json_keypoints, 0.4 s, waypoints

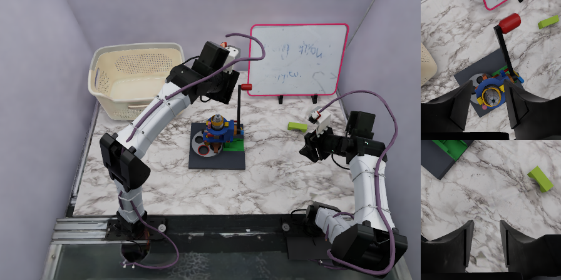R 233 -283 176, 57 47 -67, 64 -77 0, 42. L 378 3 288, 60 -42 -68, -52 -85 7, 50. Camera -168 55 940, 49 -1 -87, -1 -100 1
{"right": {"points": [164.6, -339.8, 256.3, 213.2, -259.2, 175.7, 252.6, -306.5, 175.7]}, "left": {"points": [305.6, 54.0, 369.7, 359.5, -26.6, 290.7, 396.1, 33.2, 285.9]}}

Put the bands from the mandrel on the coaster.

{"right": {"points": [164.6, -339.8, 256.2, 212.9, -258.9, 175.6, 252.8, -306.8, 175.6]}, "left": {"points": [295.0, 75.1, 359.9, 311.0, 3.2, 258.9, 342.7, 64.5, 244.8]}}
